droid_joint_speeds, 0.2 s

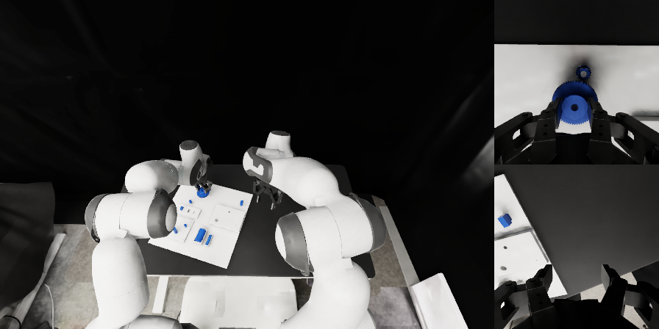R joints 13 12 -5 -120 14 113 -10, 481 -137 169, -34 15 -93, -56 -83 7, 60. L joints -4 34 -4 -107 4 140 -36, 633 164 60, 0 0 -100, -33 -94 0, 31. Camera -62 -61 1132, 62 0 -79, -3 -100 -2

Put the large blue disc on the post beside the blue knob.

[0.00, 0.01, 0.00, 0.00, 0.00, 0.00, 0.00, 0.29, 0.00, 0.04, 0.00, 0.00, 0.00, 0.04, 0.00, 1.00]
